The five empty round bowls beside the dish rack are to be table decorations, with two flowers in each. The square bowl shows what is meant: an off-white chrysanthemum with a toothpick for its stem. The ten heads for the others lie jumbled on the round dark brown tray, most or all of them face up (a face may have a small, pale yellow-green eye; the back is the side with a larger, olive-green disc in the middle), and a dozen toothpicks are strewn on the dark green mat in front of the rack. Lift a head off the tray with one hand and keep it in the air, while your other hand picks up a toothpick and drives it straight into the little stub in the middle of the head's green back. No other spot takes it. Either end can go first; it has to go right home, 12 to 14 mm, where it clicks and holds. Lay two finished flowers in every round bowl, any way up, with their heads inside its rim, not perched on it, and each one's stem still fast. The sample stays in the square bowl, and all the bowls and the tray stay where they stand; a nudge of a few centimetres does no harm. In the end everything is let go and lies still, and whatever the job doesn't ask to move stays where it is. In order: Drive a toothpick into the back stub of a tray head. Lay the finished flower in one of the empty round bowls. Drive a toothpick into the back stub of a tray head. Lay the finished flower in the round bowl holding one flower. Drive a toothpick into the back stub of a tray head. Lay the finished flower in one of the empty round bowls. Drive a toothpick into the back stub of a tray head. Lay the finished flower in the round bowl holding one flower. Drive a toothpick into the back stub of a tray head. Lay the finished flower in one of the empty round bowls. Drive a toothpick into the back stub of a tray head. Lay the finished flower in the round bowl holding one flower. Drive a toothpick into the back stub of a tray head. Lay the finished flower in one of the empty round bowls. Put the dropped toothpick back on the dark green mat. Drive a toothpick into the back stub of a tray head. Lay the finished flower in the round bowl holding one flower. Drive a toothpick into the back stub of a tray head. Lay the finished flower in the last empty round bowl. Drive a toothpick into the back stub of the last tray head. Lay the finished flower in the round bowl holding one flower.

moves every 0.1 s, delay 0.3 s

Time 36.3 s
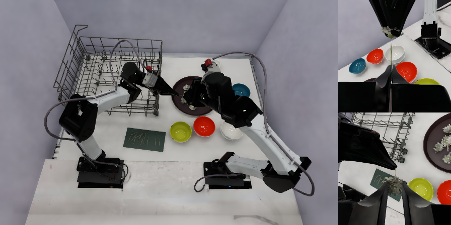C563 R526658354454551573588540527023 L518667358590493458462532413001

R499501502500500500500
R498503503499500499500
R497505504
R496507505498500498500
R496508505
R496508505
R497507505498500498500
R496507505
R496509506498500498500
R497508505
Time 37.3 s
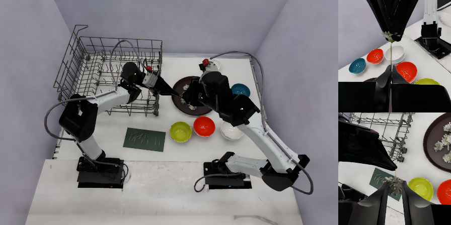C563 R525660354455552572588539527023 L518667358590493458462532413001

R498506504
R499505504
R499505504
R499505504
R498505503
R498504503
R498503502 L500498500
R499503501 L499498500
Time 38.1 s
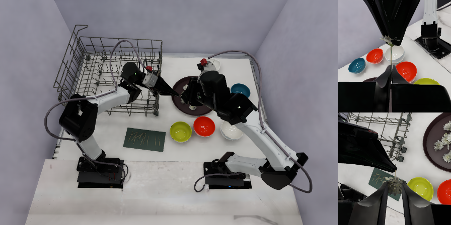C563 R524661355455554571589538526023 L518667358591493458462532413001

R499502500 L500497499
R500502500 L500497499
R500502500 L500497499
R500502500 L500497499
R500502500 L500497499
L500497499
L500497499
L500497499
R500502500 L500497499
R500502500 L500497499
R500502500 L500498499
L500498499
L500498499
L500498499
L500498499
L500498499
